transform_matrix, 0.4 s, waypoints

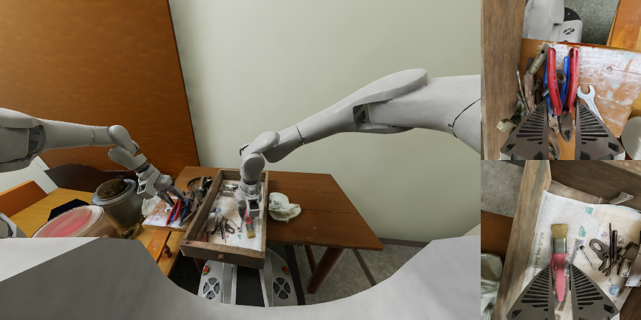R 178 -4 31, 12 2 -99, -13 99 1, 36. L 272 355 31, 11 -35 -93, -7 93 -35, 60. Base. Camera -239 22 582, 86 1 -51, 0 -100 -1
right matrix: -0.984 -0.135 0.119 0.178 -0.133 0.991 0.021 -0.004 -0.121 0.005 -0.993 0.031; gripper: 0.036
left matrix: -0.991 -0.069 0.114 0.272 -0.105 0.933 -0.345 0.355 -0.082 -0.354 -0.932 0.031; gripper: 0.060
base: 0.000 0.000 0.000

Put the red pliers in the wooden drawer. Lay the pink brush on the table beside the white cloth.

right matrix: -0.984 -0.135 0.113 0.178 -0.134 0.991 0.021 -0.004 -0.115 0.006 -0.993 0.027; gripper: 0.020
left matrix: -0.990 -0.086 0.113 0.271 -0.120 0.931 -0.344 0.356 -0.076 -0.354 -0.932 0.028; gripper: 0.045
base: 0.000 0.000 -0.001
